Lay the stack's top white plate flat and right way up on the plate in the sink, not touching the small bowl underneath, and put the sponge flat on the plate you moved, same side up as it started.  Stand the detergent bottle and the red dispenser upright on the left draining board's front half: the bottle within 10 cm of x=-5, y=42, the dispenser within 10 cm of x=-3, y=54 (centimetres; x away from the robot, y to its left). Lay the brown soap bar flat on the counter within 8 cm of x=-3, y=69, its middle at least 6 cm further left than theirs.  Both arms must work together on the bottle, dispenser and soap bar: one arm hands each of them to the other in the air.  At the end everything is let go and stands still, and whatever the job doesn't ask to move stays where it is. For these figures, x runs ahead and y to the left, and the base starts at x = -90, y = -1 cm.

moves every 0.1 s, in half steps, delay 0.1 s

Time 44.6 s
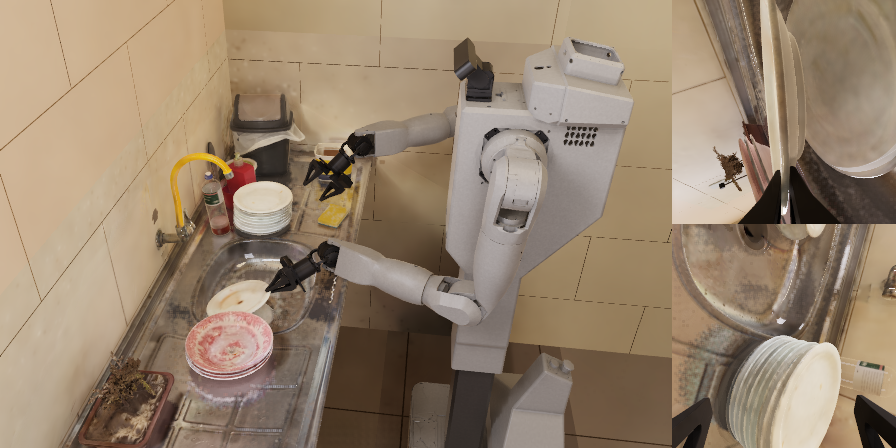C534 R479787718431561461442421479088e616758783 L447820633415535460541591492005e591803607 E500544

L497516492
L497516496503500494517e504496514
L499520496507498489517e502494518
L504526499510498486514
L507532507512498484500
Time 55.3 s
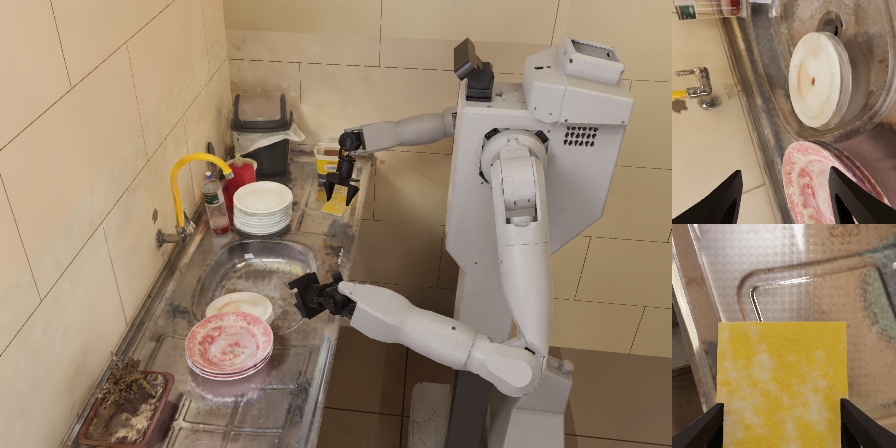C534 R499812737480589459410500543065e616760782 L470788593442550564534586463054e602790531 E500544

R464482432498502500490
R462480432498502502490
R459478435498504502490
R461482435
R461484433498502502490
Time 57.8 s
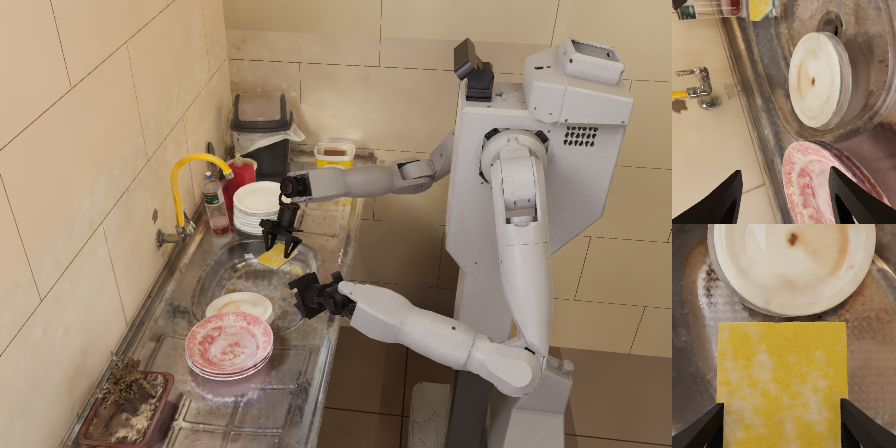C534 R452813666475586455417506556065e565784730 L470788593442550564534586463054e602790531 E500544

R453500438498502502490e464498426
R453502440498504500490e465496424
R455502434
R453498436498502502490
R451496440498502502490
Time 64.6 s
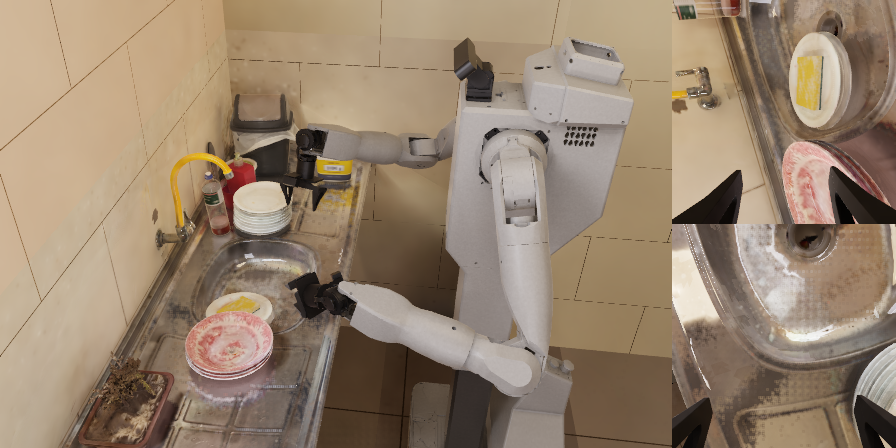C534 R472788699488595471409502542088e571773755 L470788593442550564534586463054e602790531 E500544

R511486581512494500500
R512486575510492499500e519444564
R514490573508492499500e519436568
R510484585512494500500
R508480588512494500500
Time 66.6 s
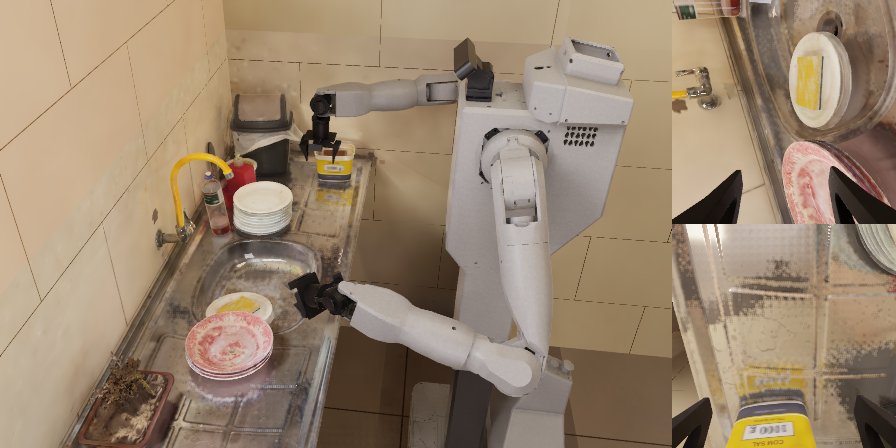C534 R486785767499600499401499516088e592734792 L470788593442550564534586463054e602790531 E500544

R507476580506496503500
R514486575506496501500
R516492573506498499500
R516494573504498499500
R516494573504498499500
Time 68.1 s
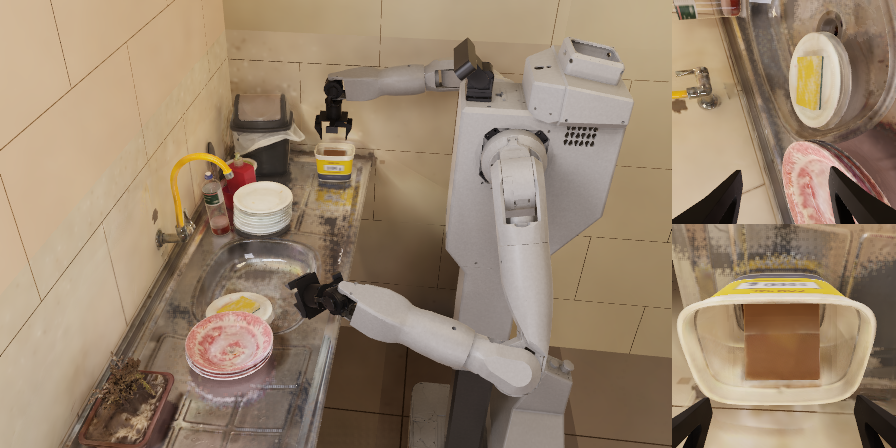C534 R498790814502599512400501506088e604723797 L470788593442550564534586463054e602790531 E500544

R492512517
R500518512500498500500
R499520504
R498518500
R498516500
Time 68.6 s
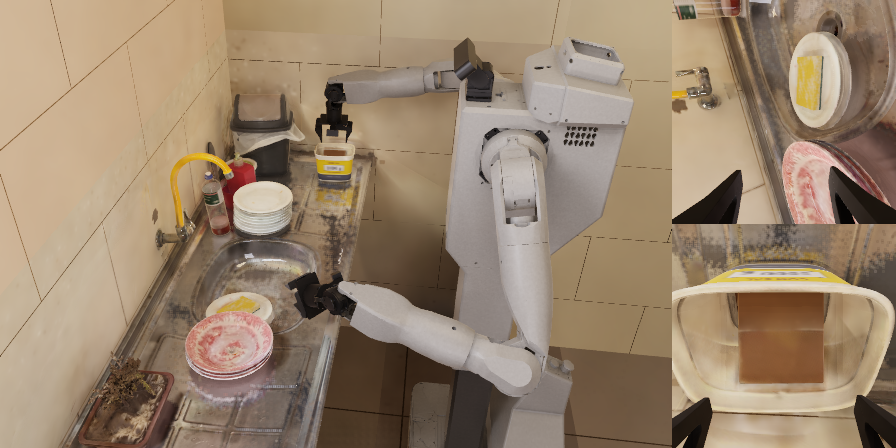C534 R496793817500599512400499506088e603724797 L470788593442550564534586463054e602790531 E500544

R500514502
R500514502
R500514502
R500510500
R500506500
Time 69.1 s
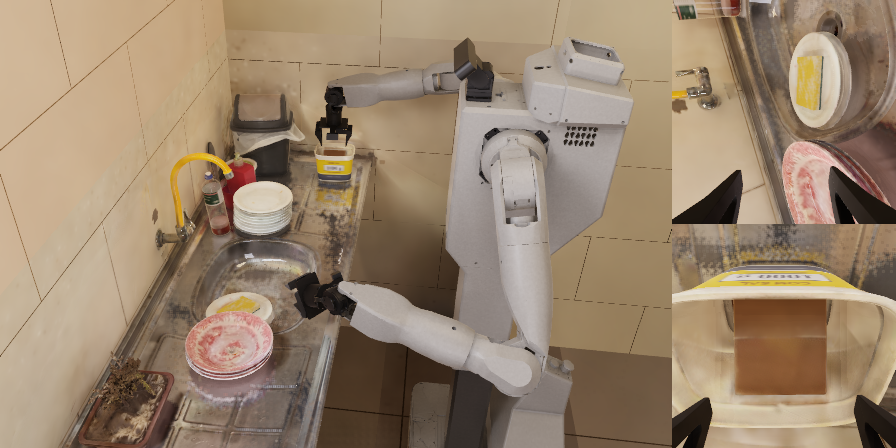C534 R496797818500599511400499506088e603725796 L470788593442550564534586463054e602790531 E500544

hold
hold
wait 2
R500514500
R500528502
R502542502
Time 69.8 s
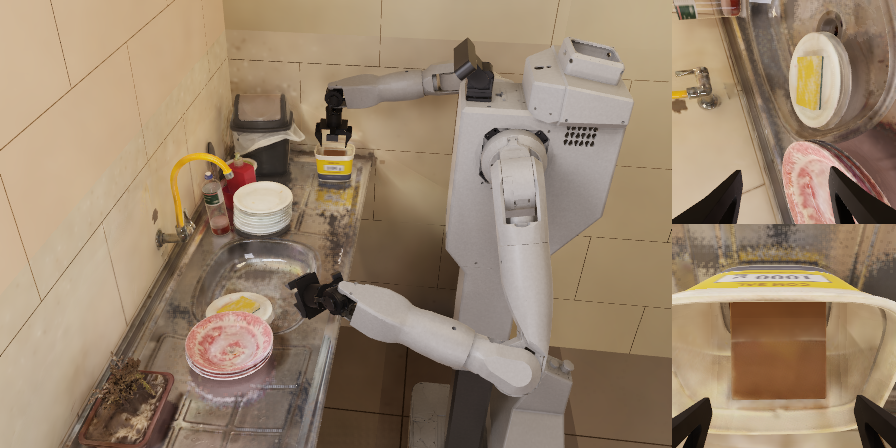C534 R496798818499599512400498506088e602726796 L470788593442550564534586463054e602790531 E500544

R504548499
R502544500
R502540500
R500534502
R500532502
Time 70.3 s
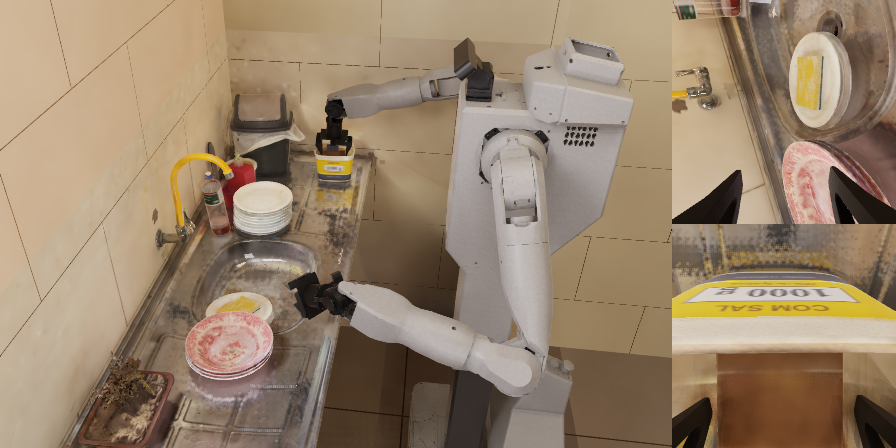C534 R496809819499599512400499506088e601730795 L470788593442550564534586463054e602790531 E500544

R500522502
R500514500
R498504500500500500460
R498498500500500500460
R500498500500500500460
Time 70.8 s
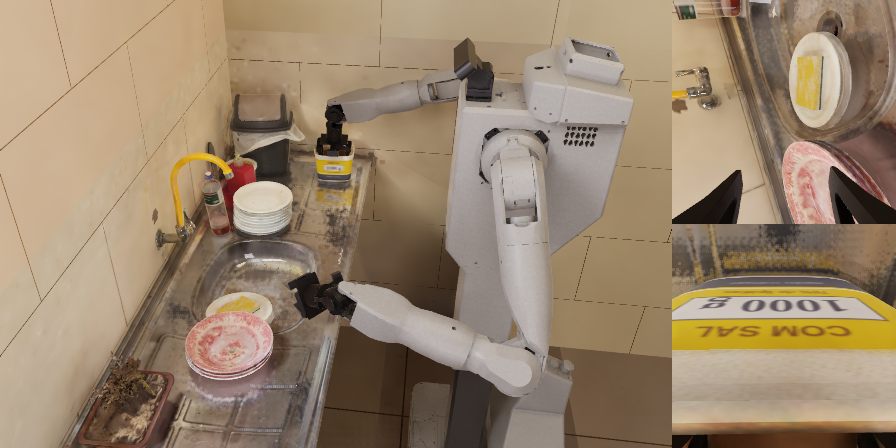C534 R497813819500599511400499506083e600732794 L470788593442550564534586463054e602790531 E500544

R500498500500500500460
R500498500500500500460
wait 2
R499482504
R499464506
R501446510
R502432512
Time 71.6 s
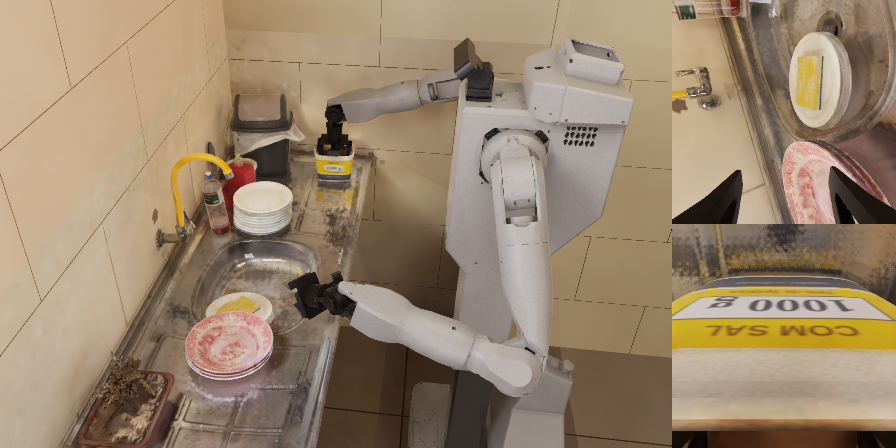C534 R498813819502599511400501506083e600731794 L470788593442550564534586463054e602790531 E500544

R495414511
R493408509
R495410505
R496414503
R496414501
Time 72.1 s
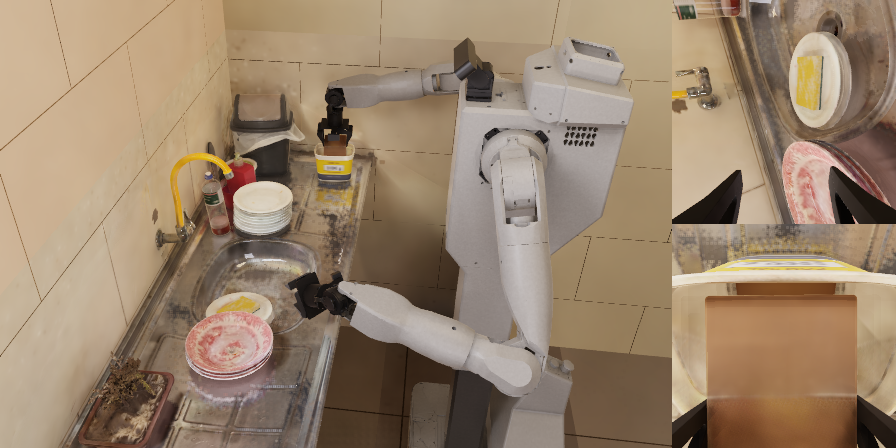C534 R498796820502599511400501506083e603725796 L470788593442550564534586463054e602790531 E500544

R496414503
R496442503
R496470503
R500488500
R500492498
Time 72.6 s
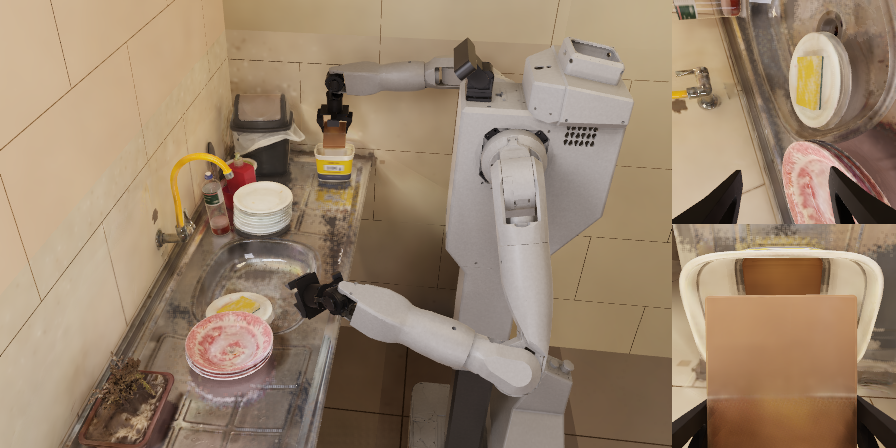C534 R497784821501599512400500506083e604722797 L470788593442550564534586463054e602790531 E500544

R500494498
R500492500
R500492500
R500494502
R500496502
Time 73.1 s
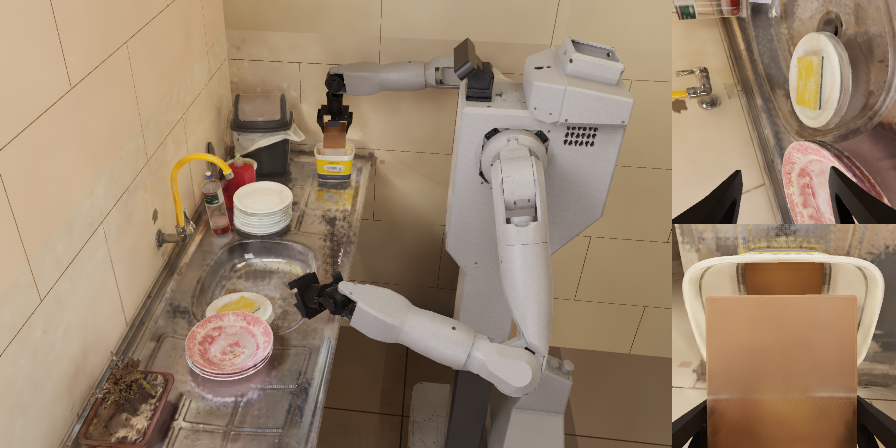C534 R497784820501599511400500506083e604721798 L470788593442550564534586463054e602790531 E500544

R500496500
R500496500
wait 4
R497496478498500500490
R494496454496500501490
R491496435494498501490
R492500430492496499490
R492500428492496499490
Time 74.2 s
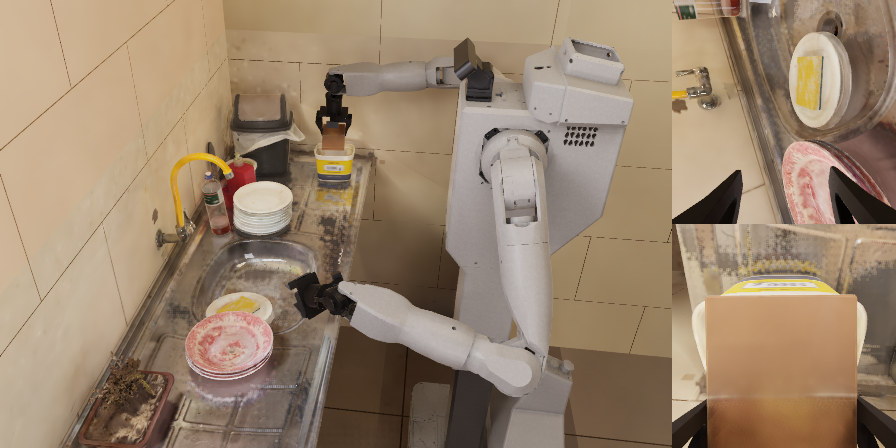C534 R496783812500600508400500506083e604721798 L470788593442550564534586463054e602790531 E500544

R492500430494498499490
R492500426494498499490
R492502424492496499490
R490500425492496501490
R490500427492498501490
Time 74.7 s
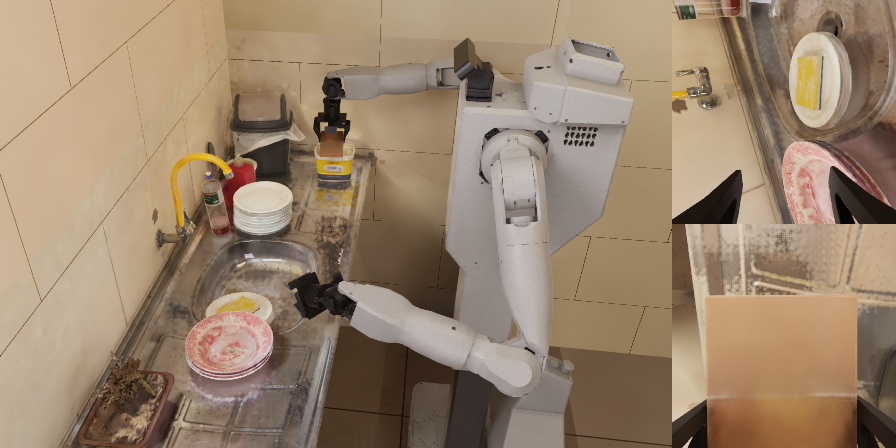C534 R494781794500600502400500505083e603722797 L470788593442550564534586463054e602790531 E500544

R492502426492498499490
R494502426494498499490
R492502424494496499490
R492500424492496499490
R492500424492498499490
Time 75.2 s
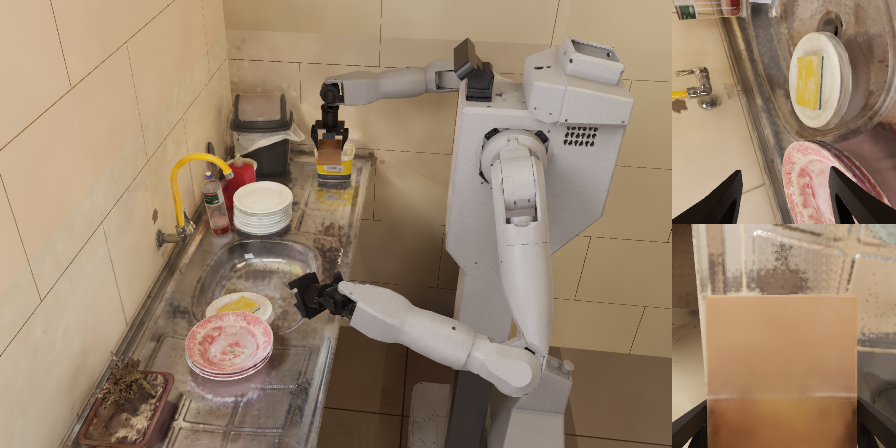C534 R493781778500600497400500504083e600724796 L470788593442550564534586463054e602790531 E500544

R492498424492498499490
R492500424492496499490e477502495
R490500425492496499490e477500493
R486492427492498501490
R484490426492498503490
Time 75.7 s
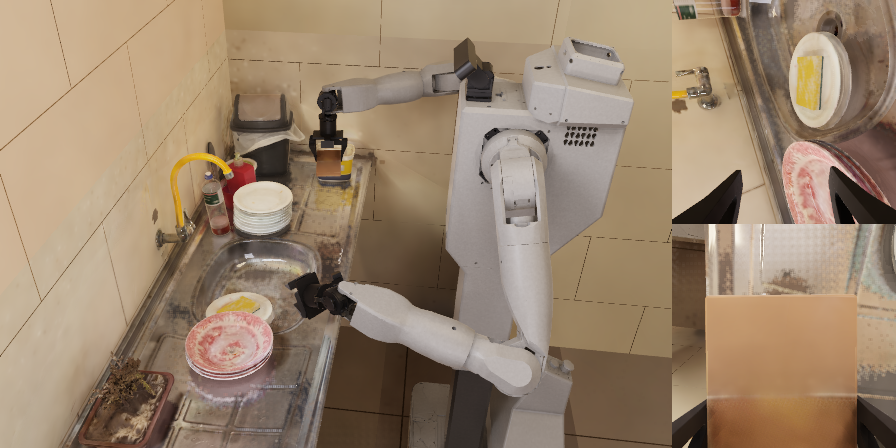C534 R492782761502600491400502503083e596726795 L470788593442550564534586463054e602790531 E500544

R487496423492496501490
R489500423492496501490
R489500423490498501490
R489500423490498499490
R490502425492496499490
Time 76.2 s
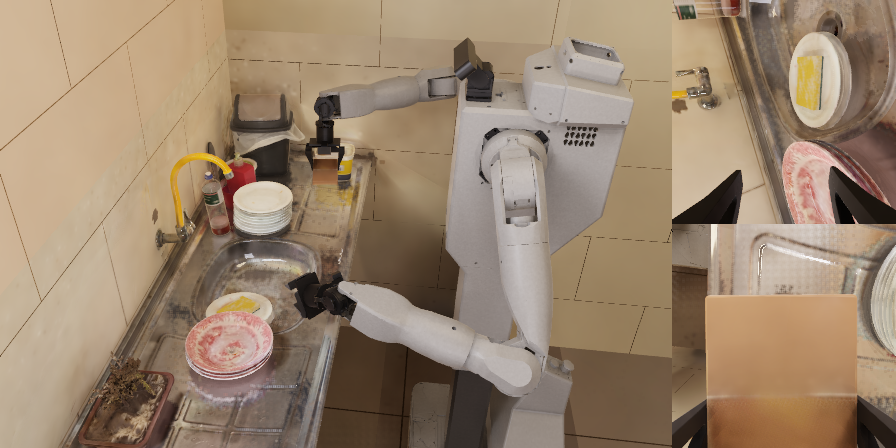C534 R489781743501599483400501502083e589730792 L470788593442550564534586463054e602790531 E500544

R489502423490496499490e468506486
R489502421490496501490e468502488
R486496427492498503490
R486496425490496501490
R487500421490496499490
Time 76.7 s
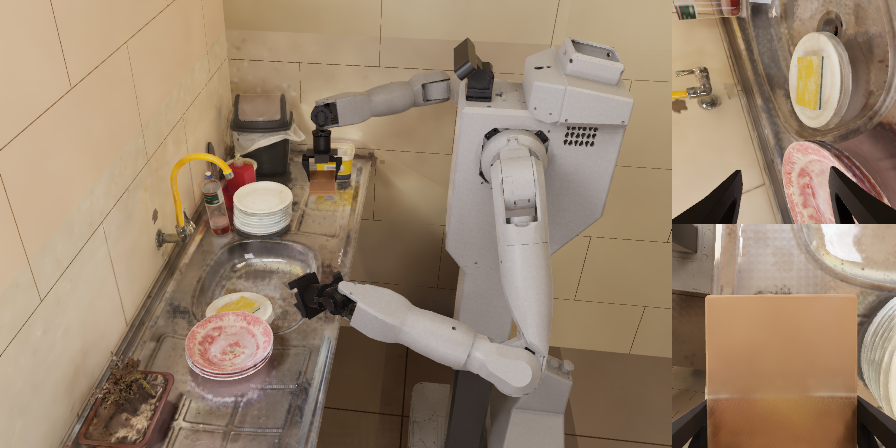C534 R487782728501597477400502500083e583733789 L470788593442550564534586463054e602790531 E500544

R487504423490496499490
R489504423490496501490
R491506422490498501490
R491506422490498499490
R493506420488496500490e466514476
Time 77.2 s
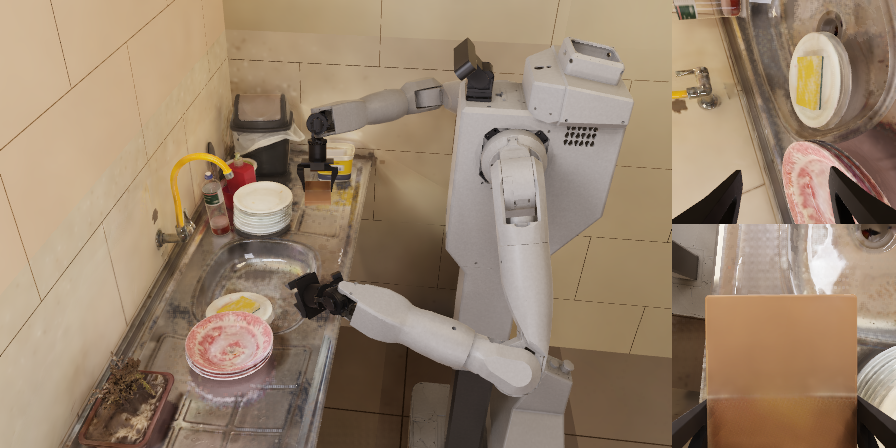C534 R484782711501595469400500499083e576737784 L470788593442550564534586463054e602790531 E500544

R491506420488496500490e466514474
R490504427490498499490 L506490511505514503500
R490504425490498499490 L513482524509526505500
R489504423490496499490 L516478528511532505500
R492506424490496499490 L515474532513534506500
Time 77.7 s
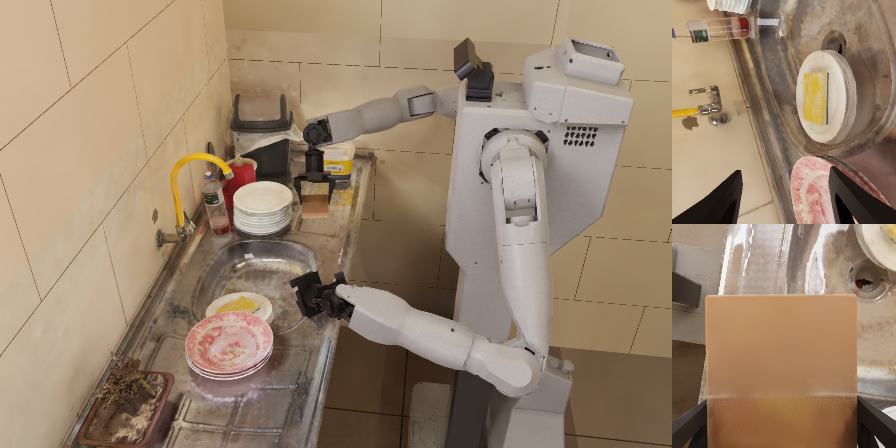C534 R482783691502592460400500496083e568743777 L472786597451545574527589464054e600787528 E500544

R491506422490498499490 L513472535513536506500e461458449
R491506422490498499490 L513474533513536506500e455448439
R491506422490498499490 L516474530509538507500e447446441
R491506422488498500490 L509472525509536507500
R493506422488496498490 L506476542511532507500
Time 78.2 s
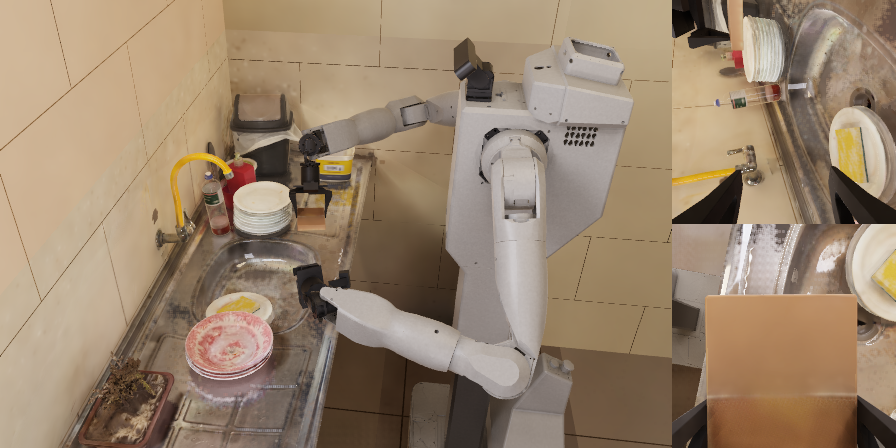C534 R479784674502588453400500495083e561749769 L477780606476533591511594468054e590779518 E500544

R493508422490496497490 L504486558513530506500e425436454
R491506422490498499490 L502496556507524505500e426428449
R493506420490498499490 L492502542501518506500e430436459
R493504422490496499490 L484494518499508506500e448450471
R494506424490498499490 L486488504
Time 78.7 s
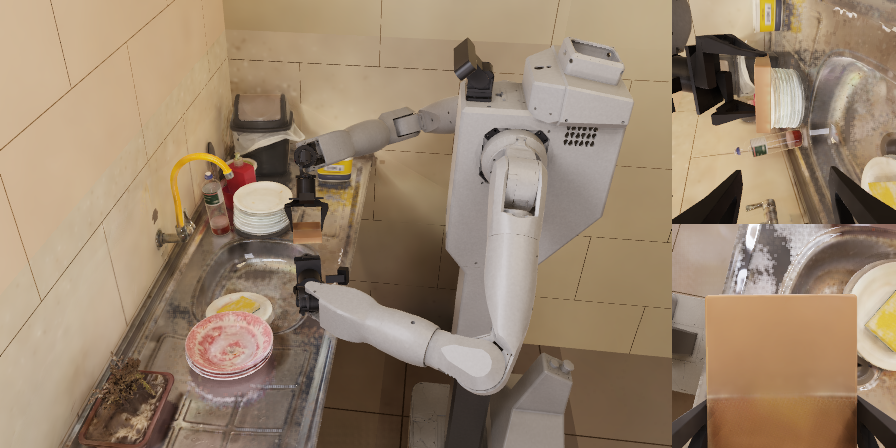C534 R477785659503585447400500494083e555754761 L479781618492526596504597475054e579771513 E500544

R497504448492498499490 L494492497
R500504456494498499490 Le484462474
R498504458494498499490 Le480454470
R496504458 L499498492
R499500462494498499490 L489482493
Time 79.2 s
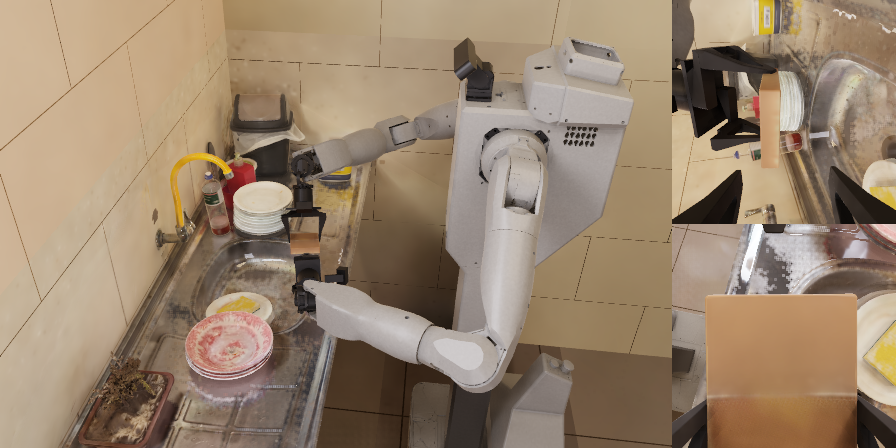C534 R476786649504582443400500493083e552758754 L478781618492527596503596474054e574765508 E500544

R500500468 L503498506e483462480
R500502474 L509508507e480454474
R499502476496500501490 L503506494
R499504478 L488484489
R501504478 L496492501
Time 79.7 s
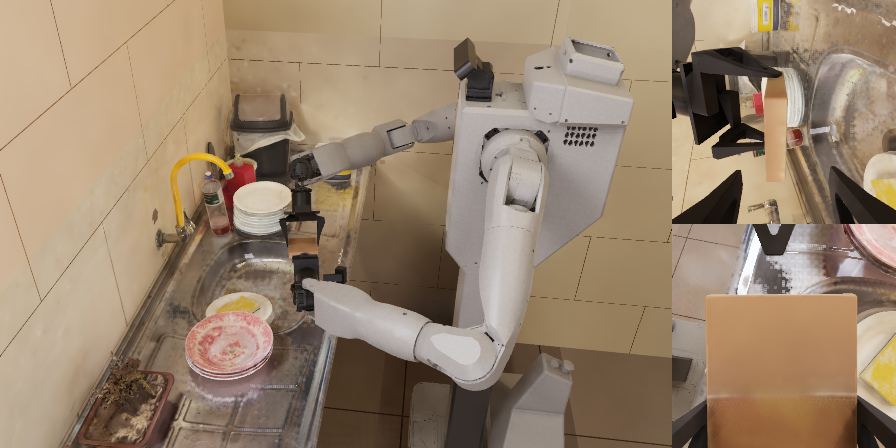C534 R475786643504580441400499493083e550759750 L477780618492527596502596473054e572759505 E500544

R501502478496498499490 L505504505e483462482
R501502480 L506506503e481456480
R500500488 L499498492
R501500492 L487480492
R501500494
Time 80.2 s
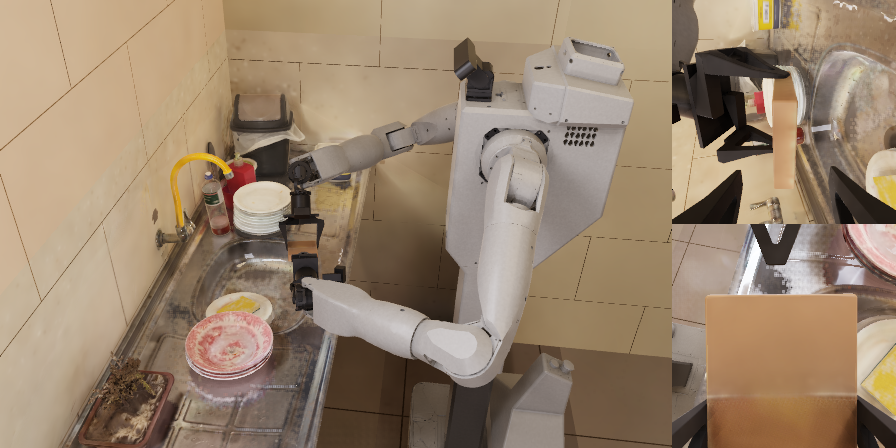C534 R475786640504579439400500492083e549760748 L477779618491527596502596474054e570755503 E500544

R501500494 L509510505
R501500494 L506508503
R501500494
hold
hold
